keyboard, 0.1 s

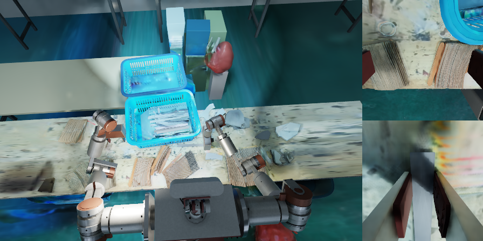R 154 1390 606, 0 100 0, 2 0 -100, 18. L -417 1140 532, 0 100 2, 100 0 6, 84. Camera 1402, -1 86 51, 100 2 0

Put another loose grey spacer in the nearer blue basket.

R> r5 w1 x5
